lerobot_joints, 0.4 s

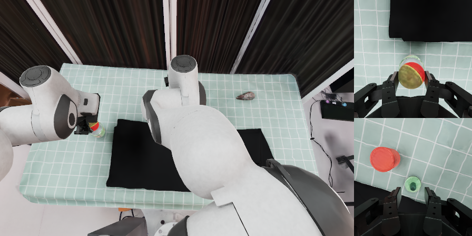R joints 53 32 -29 -115 23 141 -54, 550 -3 71, 0 -1 -100, 31 -95 1, 40. L joints 22 3 -11 -144 1 147 52, 456 339 126, 0 0 -100, -100 -6 0, 43. Camera 210 3 864, 36 1 -93, 5 -100 1
{"right_j1.pos": 52.7, "right_j2.pos": 31.9, "right_j3.pos": -29.0, "right_j4.pos": -115.0, "right_j5.pos": 23.4, "right_j6.pos": 141.2, "right_j7.pos": -54.2, "right_grip.pos": 47, "left_j1.pos": 21.9, "left_j2.pos": 3.0, "left_j3.pos": -11.0, "left_j4.pos": -144.0, "left_j5.pos": 1.0, "left_j6.pos": 146.8, "left_j7.pos": 51.9, "left_grip.pos": 51}

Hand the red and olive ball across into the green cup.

{"right_j1.pos": 51.2, "right_j2.pos": 34.3, "right_j3.pos": -27.1, "right_j4.pos": -114.8, "right_j5.pos": 25.4, "right_j6.pos": 143.4, "right_j7.pos": -55.6, "right_grip.pos": 47, "left_j1.pos": 22.0, "left_j2.pos": 7.1, "left_j3.pos": -10.5, "left_j4.pos": -144.2, "left_j5.pos": 2.6, "left_j6.pos": 151.1, "left_j7.pos": 51.0, "left_grip.pos": 4}
